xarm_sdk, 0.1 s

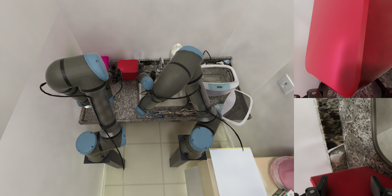R 582 34 88, 80 20 -56, -59 15 -79, 69. L 579 205 90, 76 -20 -61, -64 -14 -75, 68. Camera -193 -25 1017, 49 0 -87, -3 -100 -2
right.set_servo_cartesian([581.6, 34.0, 87.7, -125.2, 13.8, -85.6])
right.set_gripper_position(667)
left.set_servo_cartesian([578.8, 205.1, 89.7, -129.1, -13.5, -93.9])
left.set_gripper_position(659)

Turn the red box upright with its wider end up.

right.set_servo_cartesian([581.6, 38.0, 79.5, -123.0, 13.7, -85.2])
right.set_gripper_position(657)
left.set_servo_cartesian([580.6, 203.0, 81.9, -126.7, -13.5, -95.5])
left.set_gripper_position(662)
